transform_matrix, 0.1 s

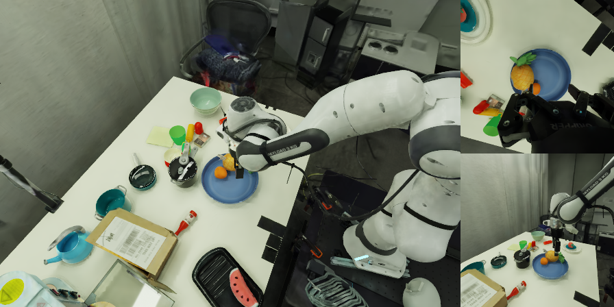R 537 -16 140, 1 1 -100, -49 87 1, 88. Camera 349 433 955, 25 -51 -83, -90 -44 0
matrix: -0.873 -0.488 0.007 0.537 -0.488 0.873 0.012 -0.016 -0.012 0.007 -1.000 0.140; gripper: 0.088

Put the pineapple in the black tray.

matrix: -0.810 -0.587 -0.002 0.566 -0.587 0.810 0.009 -0.050 -0.004 0.009 -1.000 0.136
